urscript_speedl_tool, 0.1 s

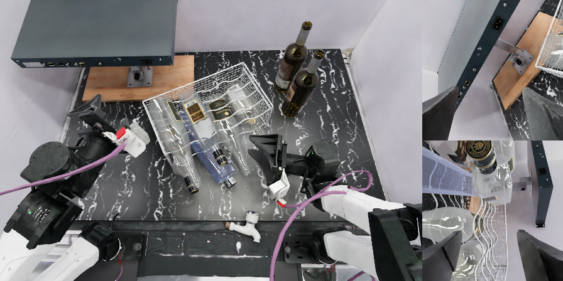R 109 636 271, -97 9 20, -6 -98 16, 67. L -230 462 288, 31 9 95, 49 84 -24, 77. Camera 789, -2 91 42, 100 2 0

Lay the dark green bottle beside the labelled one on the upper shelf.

speedl(in_tool([-0.053, 0.049, -0.045, -0.04, -0.24, 0.41]), a=5) # right
rq_move(58) # right
speedl(in_tool([0.000, 0.000, 0.000, 0.00, 0.00, 0.00]), a=5) # left
rq_move(29) # left
